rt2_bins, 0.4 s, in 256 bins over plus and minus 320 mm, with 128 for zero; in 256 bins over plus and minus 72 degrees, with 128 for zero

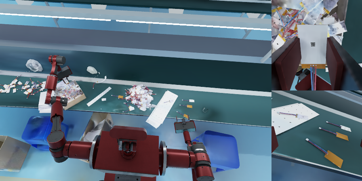R 390 -421 121, 94 0 -35, 10 -95 29, 92. L 614 653 222, 0 1 -100, 67 -74 0, 26. Camera -136 -41 1335, 53 3 -84, 8 -100 1

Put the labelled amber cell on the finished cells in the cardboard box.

0 128 128 128 128 128 128 1 128 129 85 128 128 128 193
